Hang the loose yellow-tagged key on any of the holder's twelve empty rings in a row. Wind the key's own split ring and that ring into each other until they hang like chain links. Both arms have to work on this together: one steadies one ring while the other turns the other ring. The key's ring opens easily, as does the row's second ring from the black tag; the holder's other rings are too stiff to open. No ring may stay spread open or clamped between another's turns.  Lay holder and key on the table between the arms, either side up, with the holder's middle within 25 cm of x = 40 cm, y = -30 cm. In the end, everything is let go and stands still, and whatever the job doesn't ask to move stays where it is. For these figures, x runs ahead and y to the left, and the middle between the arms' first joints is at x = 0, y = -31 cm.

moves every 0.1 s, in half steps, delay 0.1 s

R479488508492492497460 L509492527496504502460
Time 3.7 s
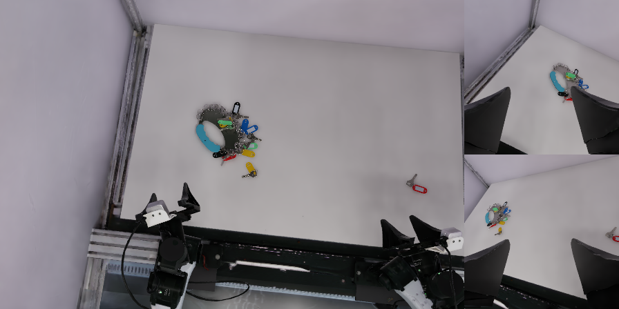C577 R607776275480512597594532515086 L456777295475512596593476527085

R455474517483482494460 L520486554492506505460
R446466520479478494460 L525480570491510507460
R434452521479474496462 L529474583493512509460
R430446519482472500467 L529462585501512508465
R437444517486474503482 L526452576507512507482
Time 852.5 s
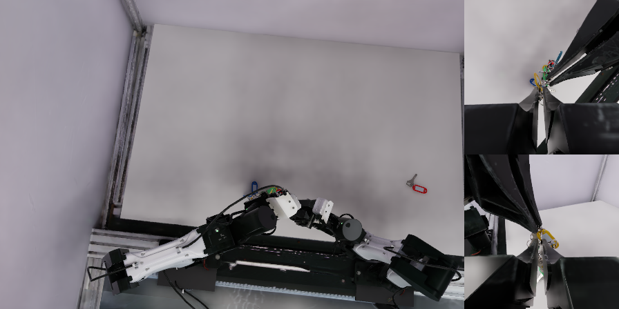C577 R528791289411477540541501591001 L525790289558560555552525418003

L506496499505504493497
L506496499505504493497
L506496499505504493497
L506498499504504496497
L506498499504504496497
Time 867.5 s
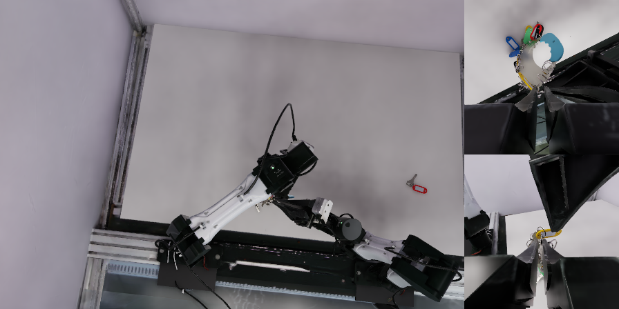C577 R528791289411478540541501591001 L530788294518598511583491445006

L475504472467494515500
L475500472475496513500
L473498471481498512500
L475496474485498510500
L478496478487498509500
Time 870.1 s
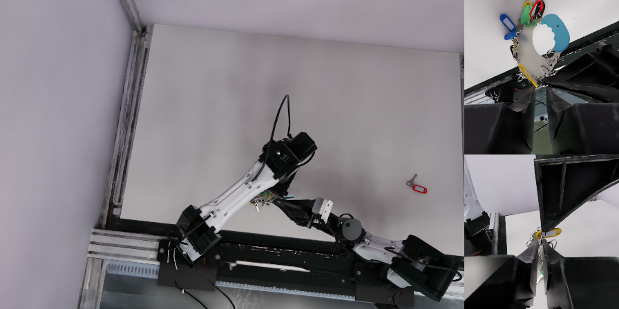C577 R528791289411478540541501591001 L527789292510599495586489450012

L505508508
L505510508
L505512506
L505512506
L503514506
L502516504
L500516504
L500516502
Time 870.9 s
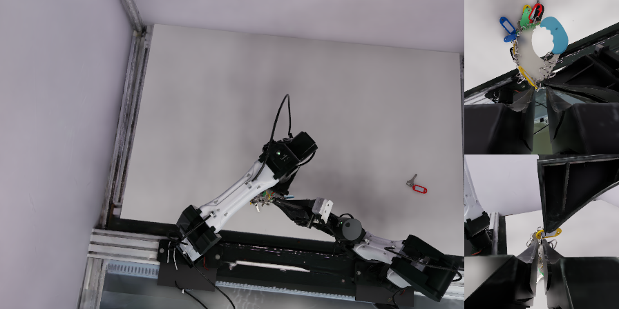C577 R528791289411478540541501591001 L528789293511599496586488450012

L500514502
L500514502
L500512502
L498510502
L500504502
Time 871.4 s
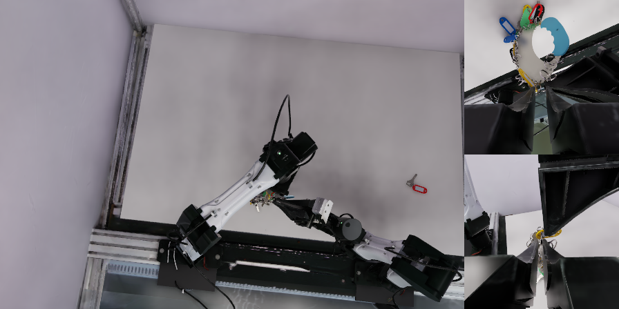C577 R528791289411478540541501591001 L528791293511599496586488450012

hold
hold
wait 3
L496500498
L496500498
L496500498
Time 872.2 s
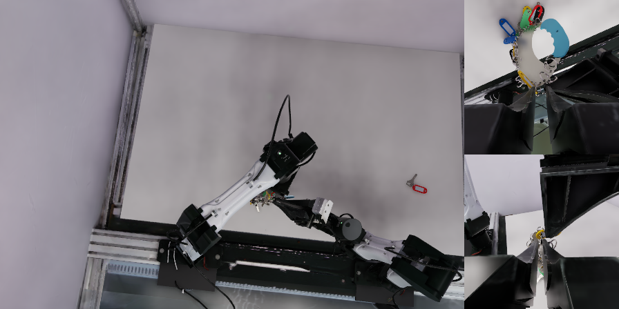C577 R528791289411478540541501591001 L528791293511599496586488450012

L498496498
L498496498
L496496498
L496496498
L496494498
L498492498
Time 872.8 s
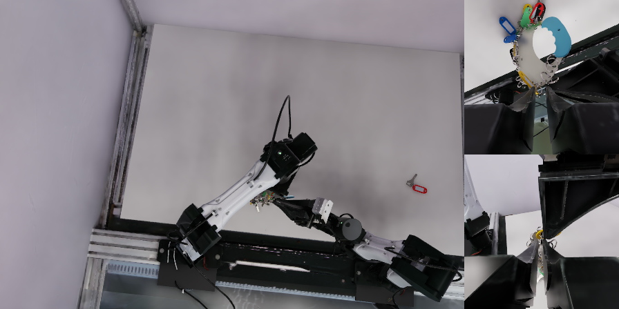C577 R528791289411478540541501591001 L527792292510599495586489450012

L498494498
L498496500
hold
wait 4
L500500500500498500495
L500500500500498500495
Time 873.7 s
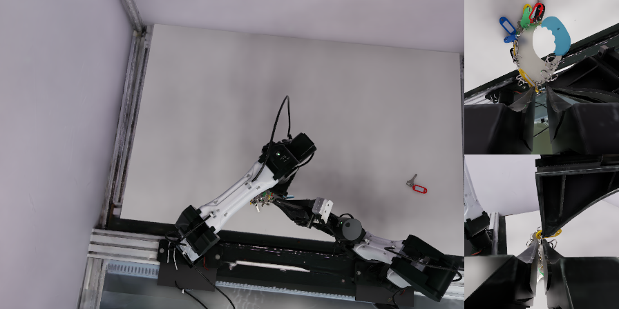C577 R528791289411478540541501591001 L527791292511599496586488450012

hold
hold
L498500500
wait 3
L500502500500500500494
L500502500500500500494
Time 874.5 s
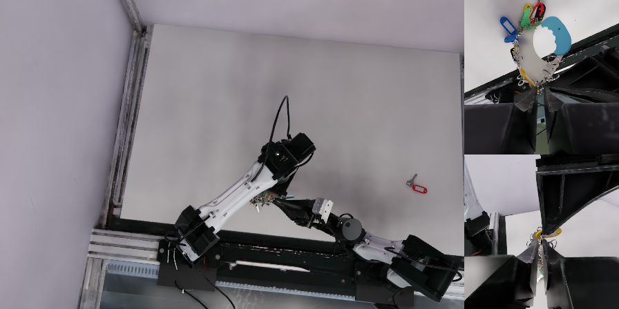C577 R528791289411478540541501591001 L527791292511599496586488450004

hold
hold
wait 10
L500496500500500500514
L500494500500500500508
L500490502500500500508
